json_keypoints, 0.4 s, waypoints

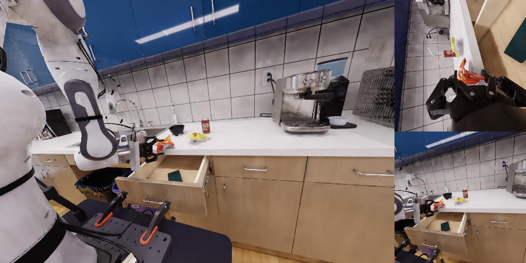R 490 61 210, 83 -52 -21, -18 11 -98, 73. Camera -11 -343 464, 89 33 -30, 30 -94 -14
{"arm": {"points": [391.3, 123.9, 236.1, 498.8, 55.9, 256.1, 482.0, 66.5, 164.8]}}

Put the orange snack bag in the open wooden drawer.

{"arm": {"points": [389.8, 125.4, 236.4, 497.5, 57.6, 257.3, 480.7, 67.9, 165.3]}}
